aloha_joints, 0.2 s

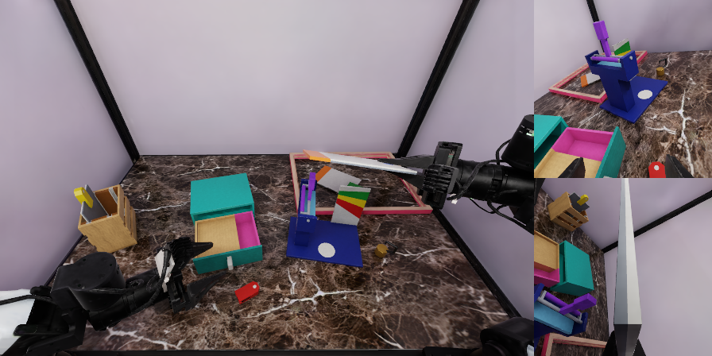R joints 20 47 41 -1 -49 -67, 233 -203 336, 43 90 -8, 47 -15 87, 5. L joints -68 61 8 44 -11 11, 149 111 166, 53 -84 -16, -84 -50 -20, 59. Camera -89 1 581, 76 1 -65, 0 -100 -1
[-1.192, 1.056, 0.139, 0.763, -0.184, 0.191, 0.65, 0.349, 0.827, 0.711, -0.010, -0.851, -1.164, 0.05]

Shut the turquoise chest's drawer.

[-1.270, 1.149, 0.177, 0.754, -0.439, 0.045, 0.66, 0.202, 0.856, 0.590, 0.160, -1.012, -1.309, 0.00]
